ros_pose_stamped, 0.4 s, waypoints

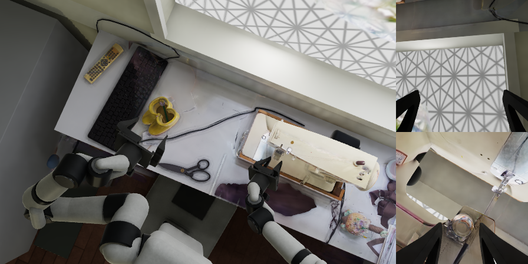R 409 -137 193, 86 -17 -47, -11 86 -51, 39. L 275 245 449, 78 -1 -62, 1 100 0, 89. Camera 266 96 1349, 8 4 -100, 52 -85 1
right_pose: {position: {x: 0.4089, y: -0.1367, z: 0.1926}, orientation: {x: -0.177, y: 0.840, z: -0.202, w: 0.471}}
right_gripper: {position: 0.0390}
left_pose: {position: {x: 0.2749, y: 0.2454, z: 0.4488}, orientation: {x: 0.004, y: 0.901, z: -0.003, w: 0.433}}
left_gripper: {position: 0.0895}

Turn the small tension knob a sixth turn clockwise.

right_pose: {position: {x: 0.4190, y: -0.1349, z: 0.1904}, orientation: {x: -0.181, y: 0.844, z: -0.197, w: 0.464}}
right_gripper: {position: 0.0377}
left_gripper: {position: 0.0893}
